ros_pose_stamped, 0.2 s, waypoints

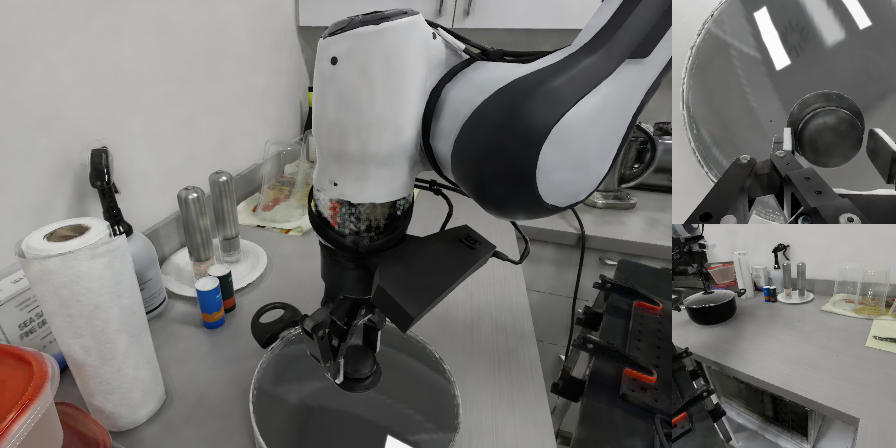R 415 420 152, 0 0 -100, 12 99 0, 56. Camera 242 673 486, 55 -69 -47, -78 -63 1
pose: {position: {x: 0.4155, y: 0.4198, z: 0.1517}, orientation: {x: -0.059, y: -0.998, z: 0.002, w: 0.001}}
gripper: {position: 0.0558}

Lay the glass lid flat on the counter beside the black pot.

pose: {position: {x: 0.4154, y: 0.4198, z: 0.1517}, orientation: {x: -0.058, y: -0.998, z: 0.002, w: 0.002}}
gripper: {position: 0.0146}
